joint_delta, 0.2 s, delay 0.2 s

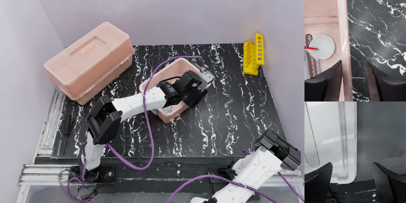R joints 133 85 63 -50 -12 -33, -211 -99 105, -35 8 -93, 22 97 0, 67. L joints -57 117 96 -21 -2 -3, 304 -155 142, 44 -61 -66, -80 -60 2, 40. Camera -176 11 941, 50 3 -86, 1 -100 -3

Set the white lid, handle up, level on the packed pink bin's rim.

R537584529512536524480 L502465521443484502501
